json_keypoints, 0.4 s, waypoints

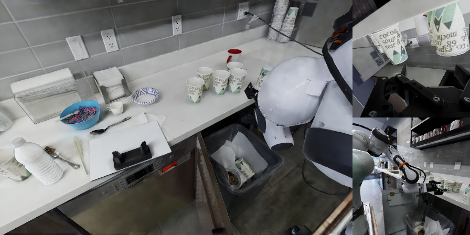R 586 -180 90, 80 -60 9, 54 77 34, 88. Camera 173 502 538, 66 -36 -66, -52 -85 -6
{"arm": {"points": [490.4, -108.5, 79.8, 556.6, -221.9, 71.7, 615.1, -139.0, 108.7]}}

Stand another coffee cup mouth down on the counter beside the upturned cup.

{"arm": {"points": [545.2, 39.8, 131.8, 602.3, -66.0, 78.4, 660.5, -18.7, 156.2]}}
